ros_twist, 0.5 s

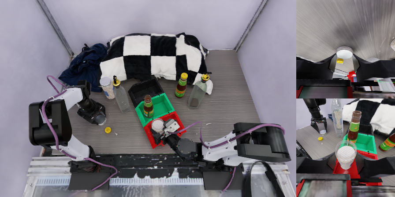R 156 -11 112, 78 62 -9, 62 -78 2, 59. L 236 300 21, -1 0 -100, 84 -54 -1, 56. Camera -114 15 854, 49 2 -87, -1 -100 -3

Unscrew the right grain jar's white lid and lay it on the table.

right_twist: {linear: {x: 0.000, y: 0.001, z: 0.002}, angular: {x: 0.00, y: 0.00, z: 0.00}}
right_gripper: {position: 0.043}
left_twist: {linear: {x: 0.000, y: 0.000, z: 0.000}, angular: {x: 0.00, y: 0.00, z: 0.01}}
left_gripper: {position: 0.040}
